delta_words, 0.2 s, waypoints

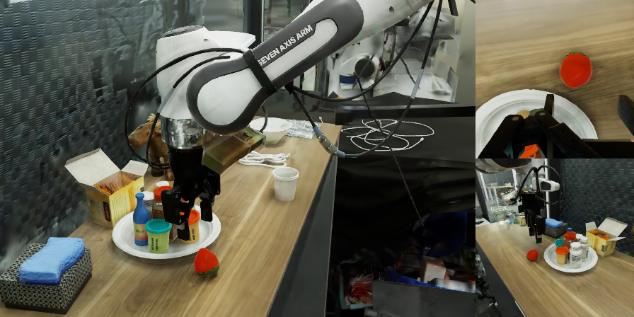R -75 474 781, 4 100 -1, -50 1 -86, 64. Camera 569, 0 40 92, 100 0 0

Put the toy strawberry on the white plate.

R right 15 down 24 near 5 tipaway 1 cw 3 tipleft 2 close 1
